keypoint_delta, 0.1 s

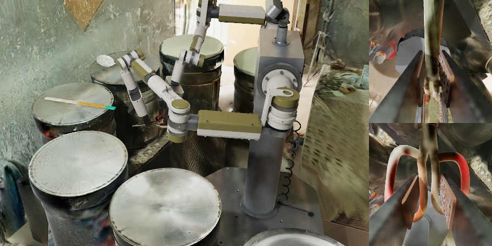R -82 1034 1550, -25 97 -7, -26 1 97, 24. L -160 1038 1528, 28 96 8, -26 -1 97, 15. Camera 1967, 0 56 83, 100 0 0

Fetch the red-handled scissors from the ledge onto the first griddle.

R500500500504500483495500517 L500500500504500486496500514
